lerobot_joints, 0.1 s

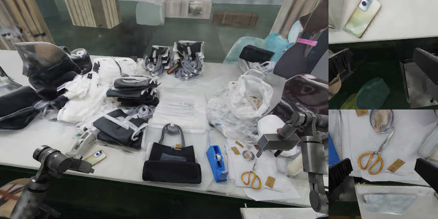R joints 118 -57 -70 -81 12 118 -13, 536 -587 176, 0 0 -100, 3 -100 0, 96. L joints 80 86 -79 -112 5 109 -14, 450 423 175, 27 -5 -96, -19 -98 0, 96. Torso joints 170. Base. Camera 60 -2 966, 73 0 -68, 0 -100 0
{"right_j1.pos": 118.2, "right_j2.pos": -56.6, "right_j3.pos": -70.3, "right_j4.pos": -81.4, "right_j5.pos": 11.6, "right_j6.pos": 118.2, "right_j7.pos": -12.8, "right_grip.pos": 100, "left_j1.pos": 80.1, "left_j2.pos": 86.0, "left_j3.pos": -78.9, "left_j4.pos": -112.3, "left_j5.pos": 5.4, "left_j6.pos": 109.1, "left_j7.pos": -13.9, "left_grip.pos": 100, "t1.pos": 170.1, "forward.pos": 0.0, "left.pos": 0.0, "turn_left.pos": 0.0}

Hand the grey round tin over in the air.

{"right_j1.pos": 118.2, "right_j2.pos": -56.6, "right_j3.pos": -70.3, "right_j4.pos": -81.4, "right_j5.pos": 11.6, "right_j6.pos": 118.2, "right_j7.pos": -12.8, "right_grip.pos": 100, "left_j1.pos": 80.1, "left_j2.pos": 86.0, "left_j3.pos": -78.9, "left_j4.pos": -112.3, "left_j5.pos": 5.4, "left_j6.pos": 109.1, "left_j7.pos": -13.9, "left_grip.pos": 100, "t1.pos": 170.1, "forward.pos": 9.5, "left.pos": 1.3, "turn_left.pos": 0.0}
